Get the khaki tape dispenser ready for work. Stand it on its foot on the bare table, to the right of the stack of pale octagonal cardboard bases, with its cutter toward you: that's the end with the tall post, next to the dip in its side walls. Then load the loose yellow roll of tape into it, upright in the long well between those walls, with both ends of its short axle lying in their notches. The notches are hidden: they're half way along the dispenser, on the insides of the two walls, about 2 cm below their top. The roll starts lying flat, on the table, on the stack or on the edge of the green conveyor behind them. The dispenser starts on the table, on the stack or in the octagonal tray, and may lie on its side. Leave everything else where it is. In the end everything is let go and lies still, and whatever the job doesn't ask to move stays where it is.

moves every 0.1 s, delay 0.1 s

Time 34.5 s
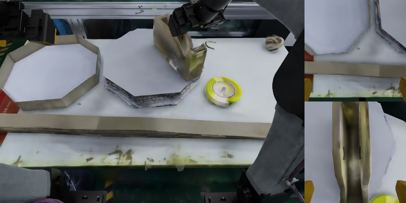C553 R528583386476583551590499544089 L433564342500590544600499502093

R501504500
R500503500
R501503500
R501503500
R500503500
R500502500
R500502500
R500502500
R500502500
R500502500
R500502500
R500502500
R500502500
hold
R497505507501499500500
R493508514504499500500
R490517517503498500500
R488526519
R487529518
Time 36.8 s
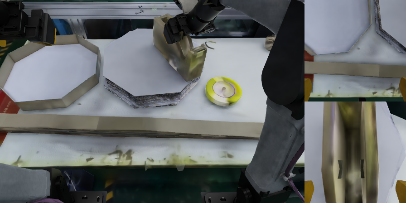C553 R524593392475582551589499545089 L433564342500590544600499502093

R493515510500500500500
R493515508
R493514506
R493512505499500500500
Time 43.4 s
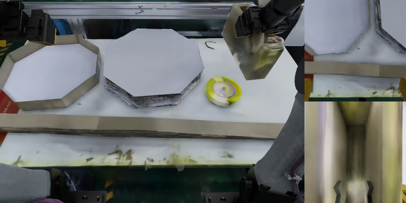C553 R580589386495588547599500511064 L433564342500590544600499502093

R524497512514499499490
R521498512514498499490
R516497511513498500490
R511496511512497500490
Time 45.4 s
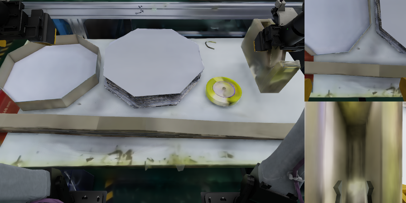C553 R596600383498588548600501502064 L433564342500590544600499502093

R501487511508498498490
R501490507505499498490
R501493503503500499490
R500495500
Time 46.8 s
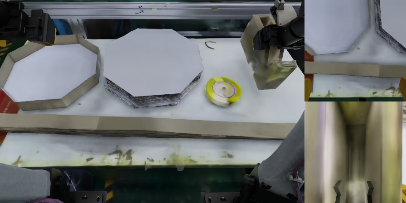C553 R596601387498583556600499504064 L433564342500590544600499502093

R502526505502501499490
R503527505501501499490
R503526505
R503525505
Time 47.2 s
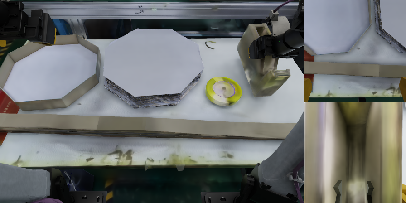C553 R595609385498583555600499505064 L433564342500590544600499502093

R503524506
R503524506
R503524506
R504526507
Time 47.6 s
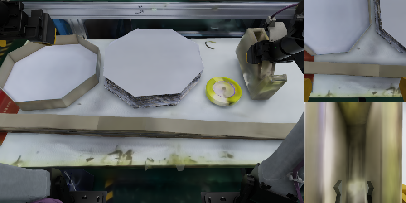C553 R595612385498582556600499505064 L433564342500590544600499502093

R503528506
R503530506
R503530505
R503532503496501501490
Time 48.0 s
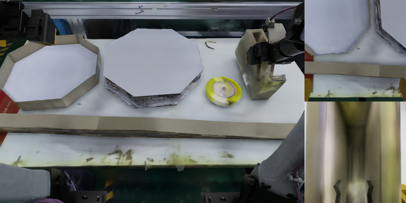C553 R595613386499581558600499505064 L433564342500590544600499502093

R503534502495501501490
R502537500494501501490
R502539499494501501490
R502540499494501501490
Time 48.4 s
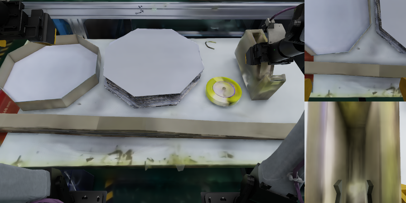C553 R595613386498581559600499505064 L433564342500590544600499502093

R502539498493501501490
R502539498493501501490
R502538498492501501490
R502538497492501501490
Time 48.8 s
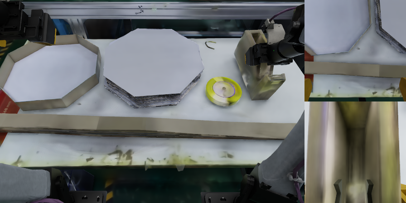C553 R595614386498580560600498505064 L433564342500590544600499502093

R502538497492501501490
R502538497492501501490
R502537497492501501490
R502535496492501501490
R501531493492501501490
R501525489492501500490
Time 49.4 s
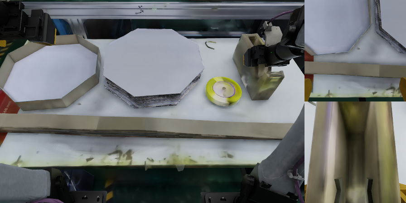C553 R595617389498579561600499504064 L433564342500590544600499502093

R500524489492501500490
R500523489492501500490
R500514491494500500523 L509502509504499500494
R500505494496500500523 L518503518507497500494
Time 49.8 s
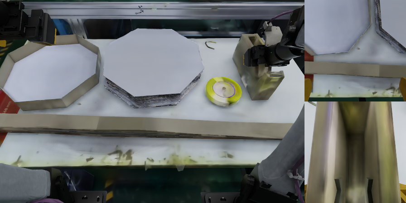C553 R595617389498579561600499505065 L433564342500590544600499502092

R499506492495500501520 L530508520508500500486
R494517480488501504500 L535509517508502500489
R491523473484501506500 L535508514507503500494
R490525471482501507500 L524503511507501500500
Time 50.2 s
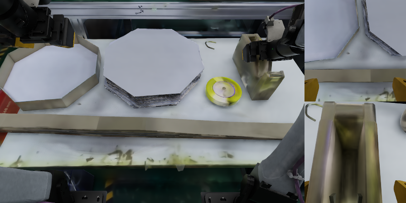C553 R597613393501573568600494506085 L444569346505589546600497496078

R489523468482501507500 L524504511507501500490
R488520464481501508500 L528507511506502500490
R488517460480501508500 L536510511506505500494
R488517460480501509500 L528506510506503500500
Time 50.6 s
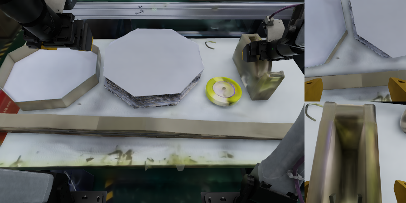C553 R597612393501573568600493506085 L457573348509588547599496487068

R488513456480501509500 L526507511506503500490
R489510454480502509500 L529509512505503500490
R488507452480502509500 L537512513505506500494
R487510454480501509500 L529511512504504500500
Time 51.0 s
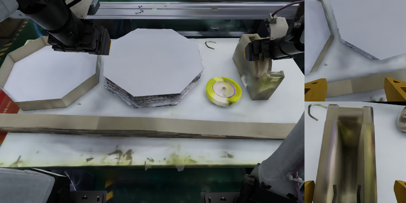C553 R598609391501574568600493506085 L466575349513586549598496480059

R484515448477501510500 L528515514503503500491
R482519442473501512500 L531517514503503500491
R481520435470501513500 L538519514502506500495
R481520440471501512500 L530516513502504500500
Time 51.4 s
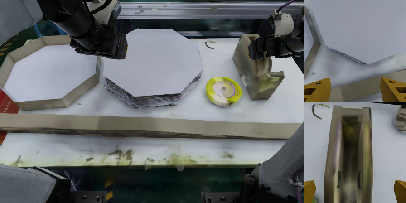C553 R597605385501576565600494507085 L478580350519586548595495470050

R484509442472501512500 L529515514503504500493
R486500443473501511500 L532516513503504501493
R489491441472501511500 L540519512503506501500
R487497444474501511500 L531517511502504501500
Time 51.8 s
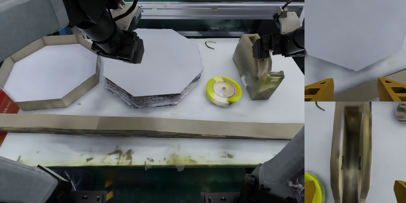C553 R598600381500580560600495507085 L487583352522585547593496464044

R485497443473501512492 L530517512502504500494
R484498440471501513492 L531517512503504500494
R486492439469501513495 L540520512503506500500
R485500444471502512500 L532516510502505501500
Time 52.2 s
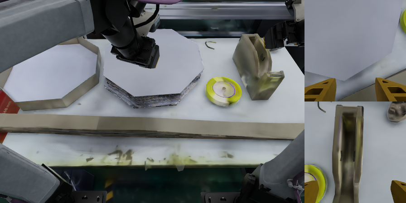C553 R600588377500582558600494507078 L498588354526585545590496457039

R488506453474502512480 L530515511503504500500
R491513461476503511480 L531512513504504500500
R498506470480503509490 L539512514504506499500
R498511472481504509500 L535509513504506499500
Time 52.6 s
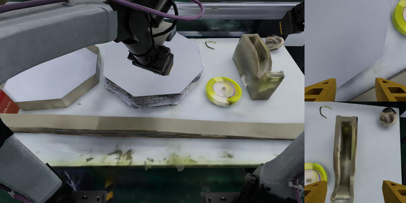C553 R602575376503581559599492507059 L507595354528587542587496451039

R495520471479503510500 L537507514505506499494
R493529470477503512500 L540505515505507498494
R493531472477503512500 L548507515505509498500
R492535470477503512500 L536506513505507499500
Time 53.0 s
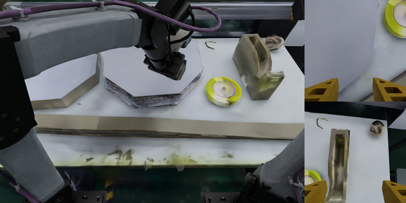C553 R605567378506577563599488506058 L517600356530587539584496445034

R489538468476503512500 L535508511504508499500
R488541467476503513500 L537508511504508499500
R488542467476503513500 L546511513505510499500
R488542468476503513500 L551516511504512500500
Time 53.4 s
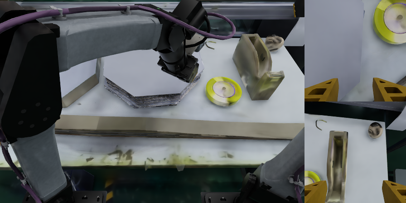C553 R606565378506577564599488505058 L526604358532587538580497440034

R488542468476503513500 L550518509503512500500
R488539469477503512500 L548516510503512500500
R487531469480502510500 L548516509502512499500
R487522470483502508500 L549518507501513500500
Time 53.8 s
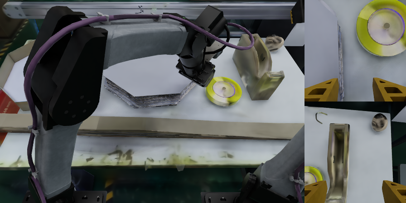C553 R606572377503582557600493505058 L541612360534587535573500431034

R487516473486502507500 L547520504500513500500
R488513476488501506500 L532516500499510501500
R490511480490501506500 L525514499499508501500
R491509483492501505500 L522511501500506500500
